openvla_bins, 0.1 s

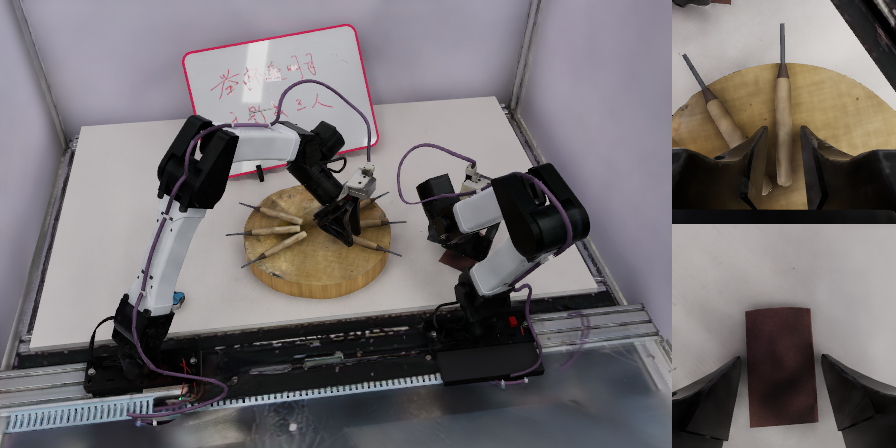R 273 40 1435, 46 -1 89, 83 37 -43, 78. L 35 21 1386, 69 70 18, -45 61 -66, 28. Camera 1041, 0 -72 -69

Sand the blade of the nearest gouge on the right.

130 124 125 129 132 128 255 128 128 128 128 128 128 83
